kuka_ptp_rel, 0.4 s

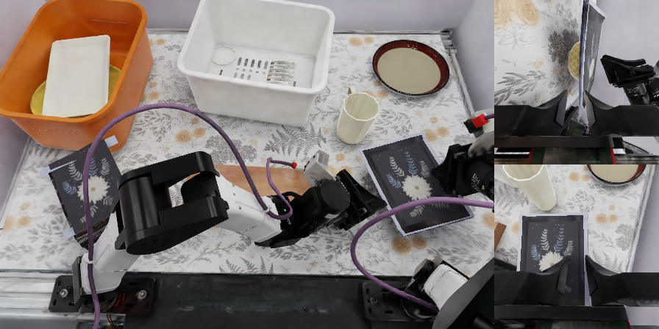R joints -39 61 29 -19 -43 -39, 253 -380 102, 79 24 -56, 29 -96 0, 32. L joints -73 124 64 37 -15 -90, 183 -236 65, 52 -76 -39, 12 -38 92, 35. Camera -118 8 775, 48 2 -88, 3 -100 -1

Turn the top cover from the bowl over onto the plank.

R: PTP_REL {A1 0.25, A2 0.12, A3 0.08, A4 0.07, A5 0.19, A6 0.23}
R: GRIP(32.4)
L: PTP_REL {A1 -0.01, A2 0.04, A3 -0.03, A4 0.09, A5 -0.02, A6 -0.01}
L: GRIP(35.9)
